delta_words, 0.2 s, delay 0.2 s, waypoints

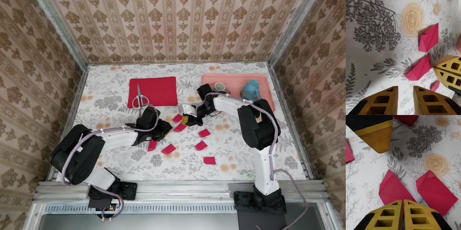R 35 824 428, -74 65 -16, -18 3 98, 0. L -41 814 383, 54 75 37, 62 -66 43, 14. Camera 851, -2 87 50, 100 2 0

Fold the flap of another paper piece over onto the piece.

R left 2 up 2 near 1 tipaway 1 L right 8 down 11 away 5 tipaway 0 open 1
